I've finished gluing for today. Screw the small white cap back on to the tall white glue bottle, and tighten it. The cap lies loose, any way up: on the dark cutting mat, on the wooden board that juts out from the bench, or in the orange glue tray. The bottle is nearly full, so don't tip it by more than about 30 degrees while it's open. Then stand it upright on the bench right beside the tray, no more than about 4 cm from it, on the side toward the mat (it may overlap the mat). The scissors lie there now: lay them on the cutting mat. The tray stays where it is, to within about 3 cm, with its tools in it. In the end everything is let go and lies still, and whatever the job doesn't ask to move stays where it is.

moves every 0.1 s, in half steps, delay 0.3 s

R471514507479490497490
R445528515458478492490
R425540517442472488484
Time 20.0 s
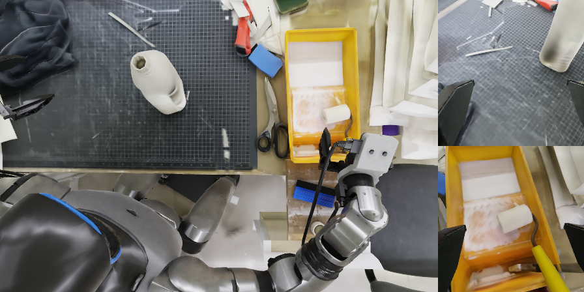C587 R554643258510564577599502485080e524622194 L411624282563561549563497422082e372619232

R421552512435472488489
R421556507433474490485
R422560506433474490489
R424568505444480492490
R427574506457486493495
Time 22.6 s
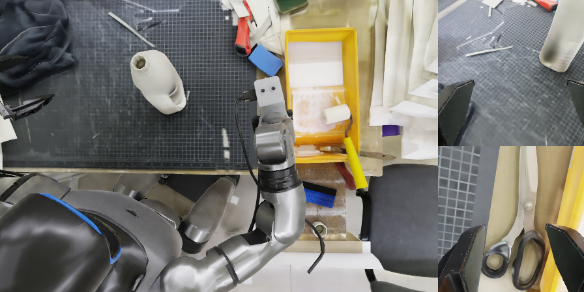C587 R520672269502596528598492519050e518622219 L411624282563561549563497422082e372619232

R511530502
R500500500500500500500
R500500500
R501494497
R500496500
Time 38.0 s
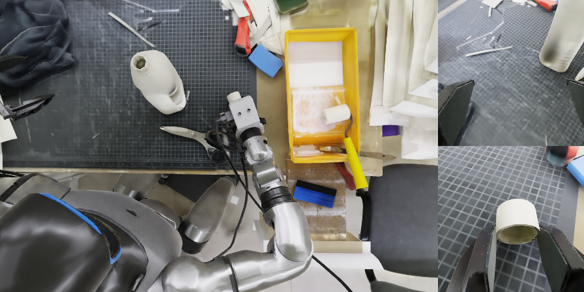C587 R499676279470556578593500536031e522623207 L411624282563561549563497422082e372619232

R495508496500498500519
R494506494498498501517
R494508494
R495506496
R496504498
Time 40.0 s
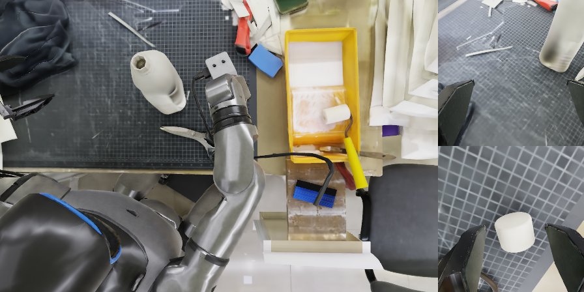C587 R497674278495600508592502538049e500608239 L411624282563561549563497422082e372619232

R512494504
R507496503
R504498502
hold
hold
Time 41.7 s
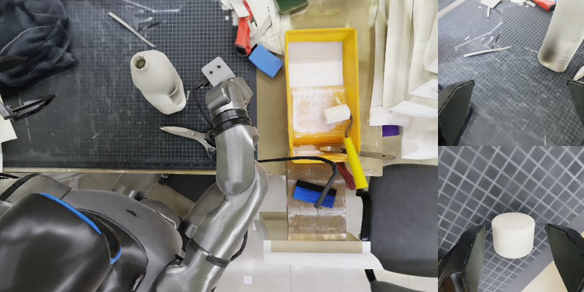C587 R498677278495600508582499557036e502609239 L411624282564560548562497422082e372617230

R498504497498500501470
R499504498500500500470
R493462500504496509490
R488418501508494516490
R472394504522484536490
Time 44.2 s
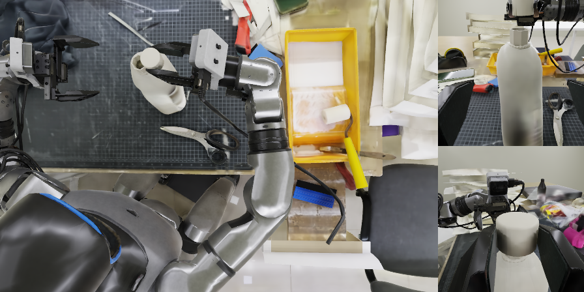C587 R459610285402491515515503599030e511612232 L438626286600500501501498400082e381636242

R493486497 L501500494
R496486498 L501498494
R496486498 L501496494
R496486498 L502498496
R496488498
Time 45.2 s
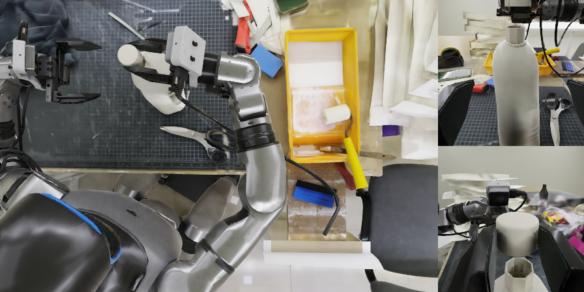C587 R457608285402489514514501599031e510612233 L438626285600500500500498400082e381636242

hold
R501508502501500497490 L511504502502504499500
R501516502499500496490 L523506506502508499500
R499522503498500494490 L532510508500510500500
R499528503499500491490 L533516509498508501500
R500530500498500494490 L533516509498508501500
R500530500 L531516510498508501500
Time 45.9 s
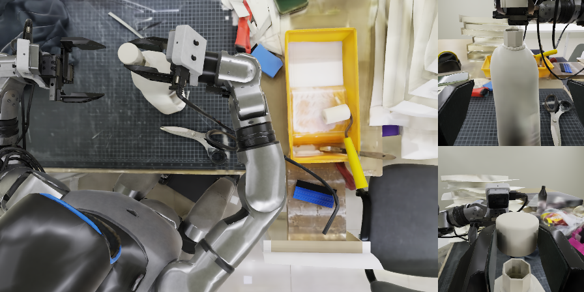C587 R457609286402490515515501599031e509612233 L442626285600498494494499400082e383637245

R499530498 L531518510498508501500
R499530498 L533516509499508503500
R502530499 L535514505499508503500
R501530497 L534512504499506503500
R499530498 L536510503
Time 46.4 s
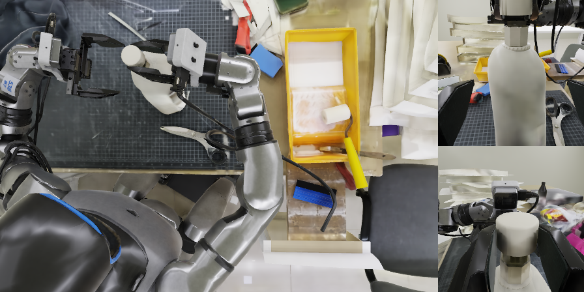C587 R457612286402490515515501599031e509614233 L449628286599498488488499401082e386638250

R499530498 L534506501
R500530500 L537504497
R499530498 L537502494
R499530498 L539502493
R499530498 L538500496
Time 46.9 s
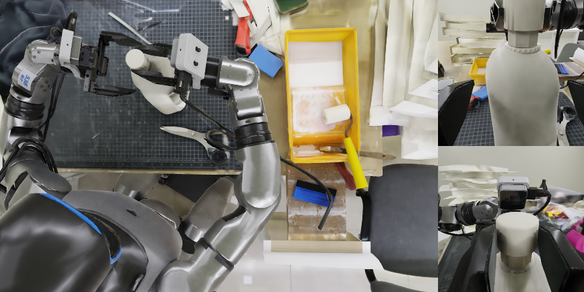C587 R457616286402490515515501599031e508616233 L456629286599498486486498401082e390639254

R500526500497504495490 L527500497
R500526500494508494490 L513502498
R500526500494526494490 L504502499500500500460
R501526502494542494490 L503500501500500500460
R499524498494550494490 L503498501501500502460
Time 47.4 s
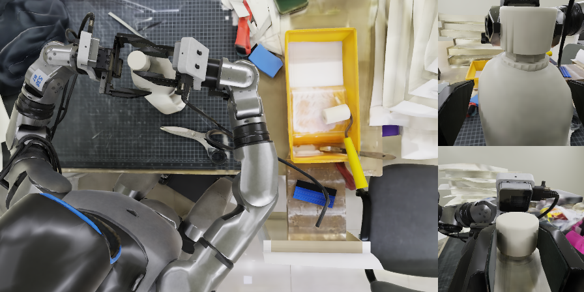C587 R457617286402489518518499598031e510618231 L462629285599498485485498401078e392641255

R497524499494552494490 L503498501501500502460
R498522501494554494490 L501504502501500502460
R497522499494554494490 L500508500
R497520499495554496490 L500508500
R500518500497554495490e504526478 L501506502
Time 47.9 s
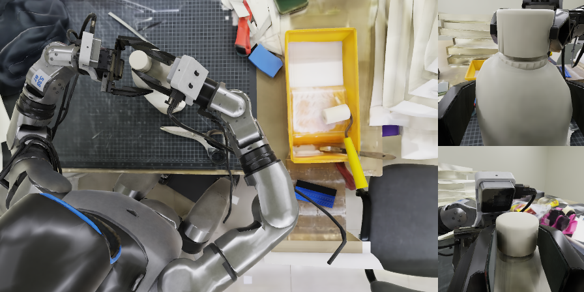C587 R458618287414489550550500586031e516619223 L462629285599498486486498401074e392641255

R500516500497554495490e497528488 L501506502
R500514500497554495490 L501506502
R500514500497556495490 L501506502
R503516501497556495490 L502506499
R503516498498554494490 L502508499
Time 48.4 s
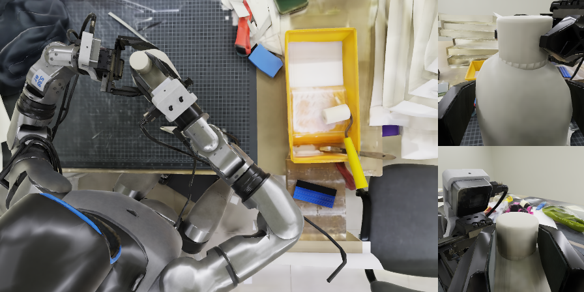C587 R458619288441490580581502559031e517623220 L462629286599498485485498401074e392641255

R503516498497554492490 L502506499
R505516497497554492490 L502506499
R505516497497554492490 L502508499
R508510497497554492490 L502506499
R505502497498554494490e420534532 L502506499
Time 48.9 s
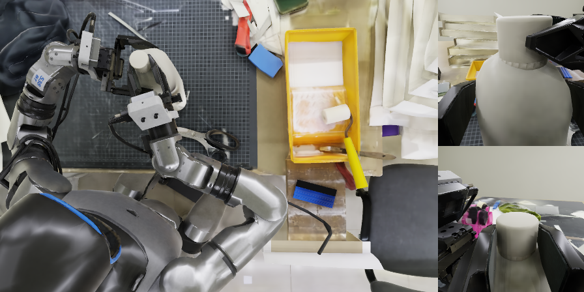C587 R459619288480491598598503520031e510627226 L462629286599498486486498401074e392641255

R505502497497536495490e445528515 L502506499
R503502498499518496490 L502506499
L502506499
L502506499
L502506499
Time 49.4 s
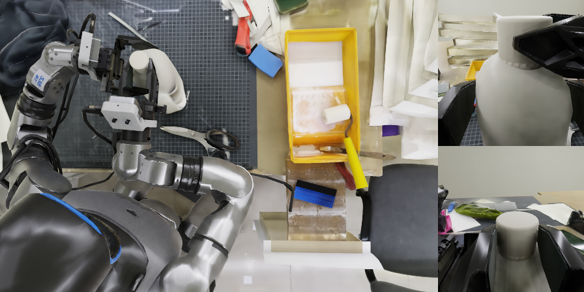C587 R460619288511493599599500489030e498632232 L462629286599498486485498401074e392641255

L502506499
L502506499
L502506499
R501502497502500499518 L502506499
R501502497502500499518 L502506499
R501502497502500499515 L502506499
L500506500
L500506500
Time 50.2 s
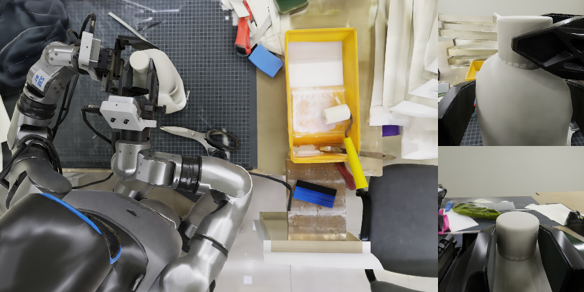C587 R460619288511493599599500489046e498632232 L462630285599498485485499401074e392641255

L500506500
L500506500
R497494499497472499500 L500506500
R496488501497444499500 L500506500
R494486499496424501500 L500506500
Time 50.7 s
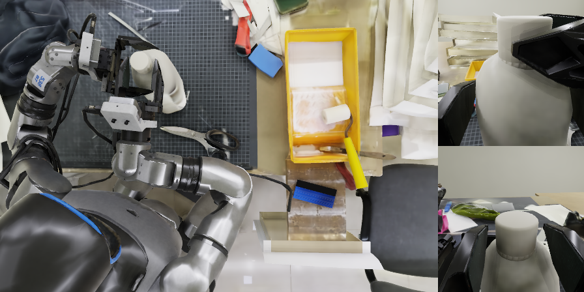C587 R460619288511492599599500489046e500631230 L462630285599498485485499401074e392641255

R482484495496416505500 L500506500
R482486495494416506500 L500506500
R485488496494418506500 L500506500
R492488498496420505500e522480478 L500506500
R496486501498420504500e507484500 L500506500
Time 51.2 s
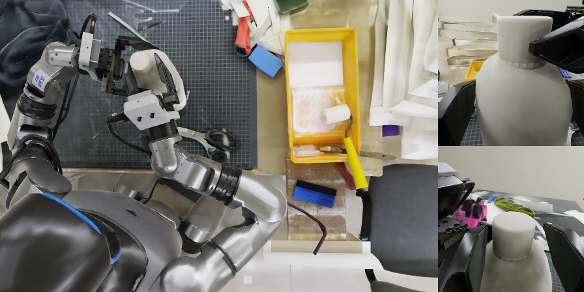C587 R458619288455497589589496545046e514626223 L462630285599498485485499401074e392641255

R501484502498422504500 L500506500
R506486501497424502500 L500506500
R507484500495424503500 L500506500
R511486502495424503500 L500506500
R514488503496452505500 L500506500
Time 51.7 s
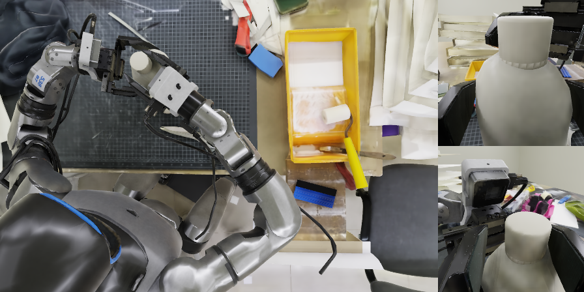C587 R455619286411501545545499589046e515621224 L462630285599498485485499401074e393641255

R516492506498482504500 L500506500
R517490503501500504460 L500506500
R508486504501502504460 L500506500
R504484502502500506467 L500506500
R503486501501500504469 L501506502
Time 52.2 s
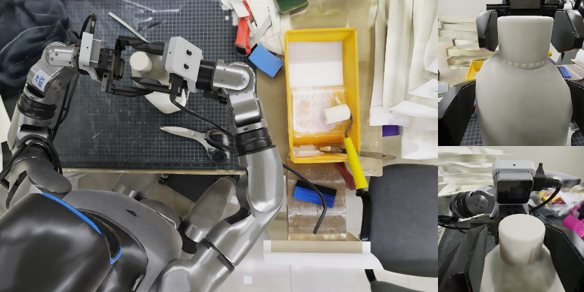C587 R456619286402502520520501598033e509618232 L462629285599498485485499401074e393641255

R504486502502500503469 L501506502
R501486502502500503469 L499506503
R502502503504522502490 L499506503
R502518506504544502490 L499506503
R502516506503558501490 L499506503
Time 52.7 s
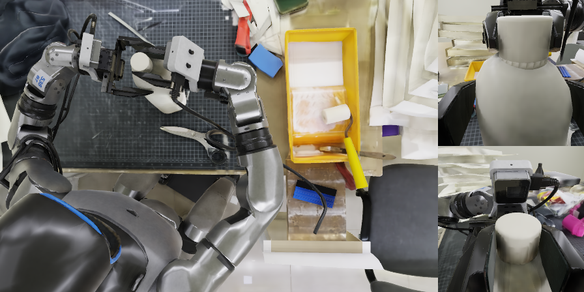C587 R456619286402501519519503598031e511618230 L463629285599498485485499401074e393641255

R503516508501560497490 L499506503
R502516506498560497490 L499506503
R502514506497562495490 L499506503
R503514505497562495490 L498506504
R503516505497562495490e491536487 L499506503
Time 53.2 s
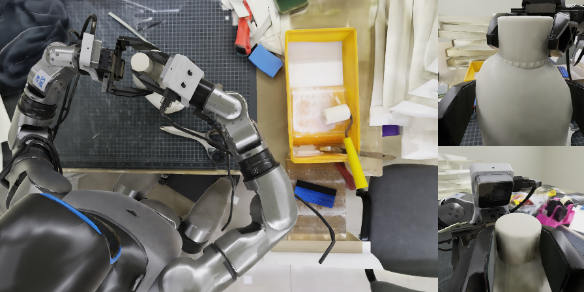C587 R457619287416497554554501584031e516622223 L463629285599498485485499401074e393641255

R504516502498562497490e482542498 L499506503
R507516503497562495490 L499506503
R506516501496562493490 L499506503
R507516500497562495490 L499506503
R509516499498562494490 L499506503
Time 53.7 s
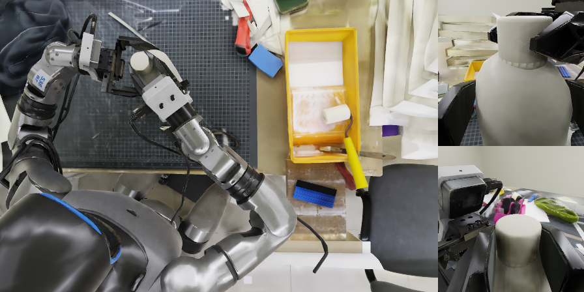C587 R458619289452498588588502548031e513628221 L462630285599498484484499401073e393641255

R508516497498562494490 L499504503
R509510496498562494490 L499504503
R507502496498562494490 L499504503
R504502495498540494490 L499504503
R501502494501518497490e466518503 L498504504
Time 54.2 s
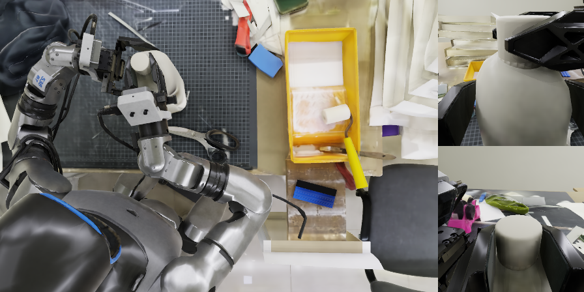C587 R459619290493499600600502508031e504632227 L462630285599498484484499401073e393641255

R501502494e487518492 L501504504
R499502496 L501504504
R499502496 L499504506
R498502494 L498504504
R498502494 L498504504
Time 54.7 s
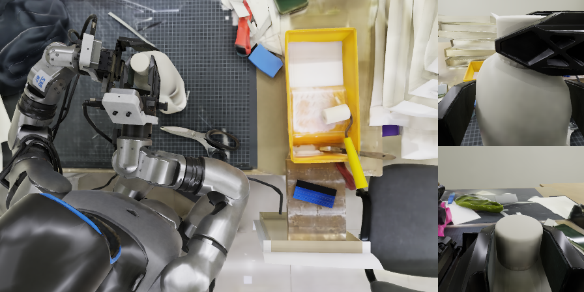C587 R460619290509500600600500491031e496634231 L463630285599498484484499401073e393641255

R499502496 L498504504
R498502497 L499504506498498501514
R499502496 L499504506498498501510
R499502496 L499504506498498501509
R498502497 L499494498
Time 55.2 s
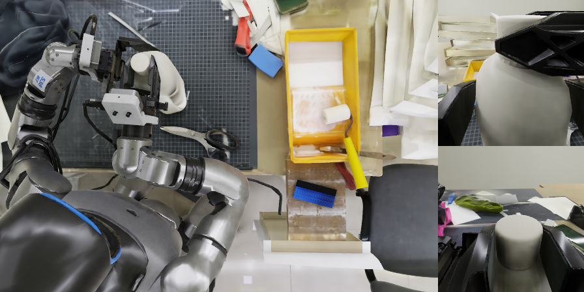C587 R460619290509500600600500491031e496635231 L462630285599499485485498401077e393641255

R498502497 L499492498
R496502498 L499492498
L500494500
L484494501
L467496505
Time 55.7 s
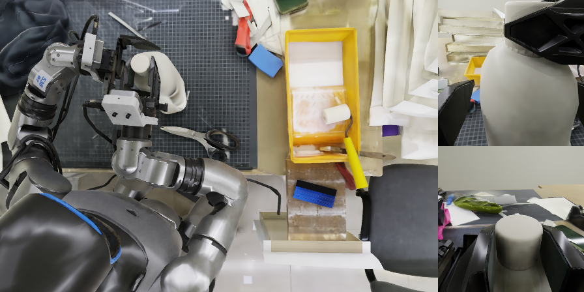C587 R460619289510499600600500490031e496635231 L462631285599500485485497401081e392641255

R500486500 L448500506501492502500
R500472500 L439504502502484506500
R504460499e482496509 L431506501502476511500
R512448499504502502490e481498508 L429500495505476511500
R539446498511504505490 L427500496505474511500
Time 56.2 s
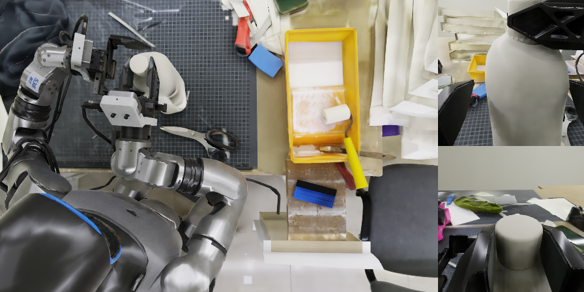C587 R459619289508502600600497492031e496635231 L453634287600503493493496400082e387640249

R563450494512504504490 L428500497505472511500
R583462488511496505490 L456496498504482507500
R589466486509488506490 L482492498504494502500
R590464483510474508490 L498494497
R592458482513466508490e589486402 L501498494
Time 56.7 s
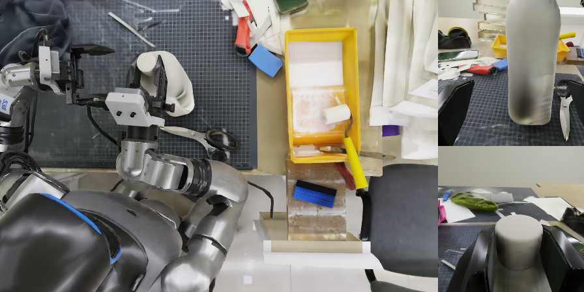C587 R468616288509503600600496491031e500635227 L439635286599511512512497401082e381638239

R588450480515460512490e575480392 L501500494
R592440482519460511490 L501500494
R595436484520462508490 L501500494
R604436486522464507490
R606436487521466506490
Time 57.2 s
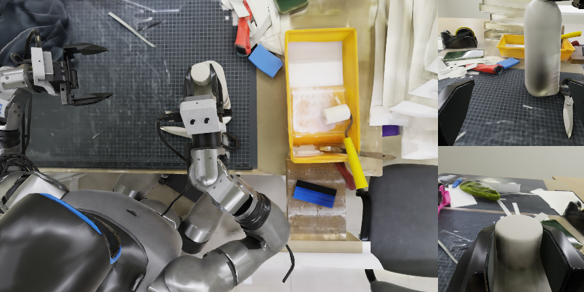C587 R490619283481509598598500519031e517632206 L439635287599511512512498401082e380637238

R608436485522468504490
R593442488523476502490
R575450490524482501490
R544460494522490497490
R527472497521496496490
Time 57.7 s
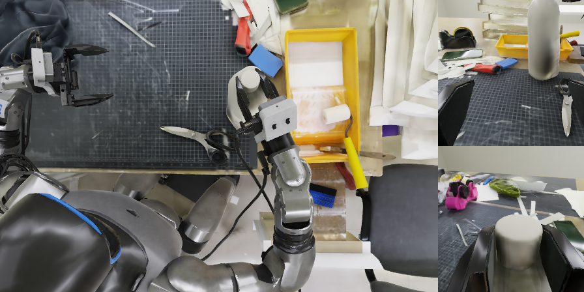C587 R508619281458508590591507542031e522627196 L439635286599511511512498401082e380637238

R512480499518500495490
R510488501517502496490
R510492501512504497490
R513496501508504497490
R516502502504506495490
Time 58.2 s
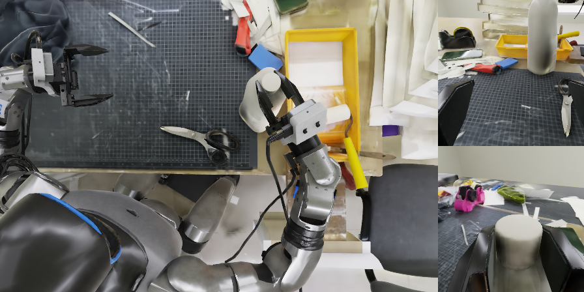C587 R511619280451500587587504549031e522628196 L439635286599511511512498401082e380637238

R516506502502506496490
R518504502502508496490
R518504502501508497490
R520504501498508497490
R520504501498508497490
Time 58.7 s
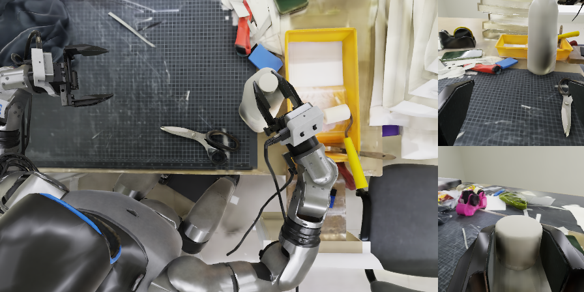C587 R511619280450497587587501550031e521629196 L439635286599511511512498401082e380637238

R520504501498508497490
R520504501496508498490
R520504501496508498490
R521504503496508498490
R511500502496508498529
R503498501498508497529
R500496500498506497524
R501488497502504499506
R516474484
